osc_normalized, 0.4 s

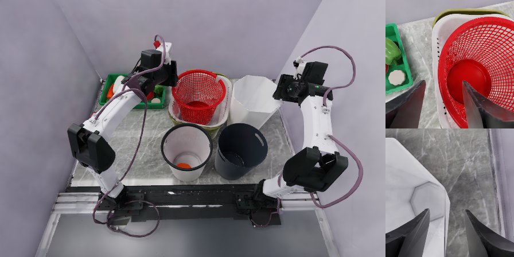R 399 -402 279, 76 -5 -64, -12 -99 -7, 50. L 476 83 306, 82 -35 -45, -32 -94 14, 53. Camera -124 6 864, 51 -2 -86, -1 -100 2

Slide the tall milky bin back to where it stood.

[0.000, 0.000, 0.000, 0.000, 0.000, 0.000, 1.00, 0.000, 0.000, 0.000, 0.000, 0.000, 0.000, -0.20]
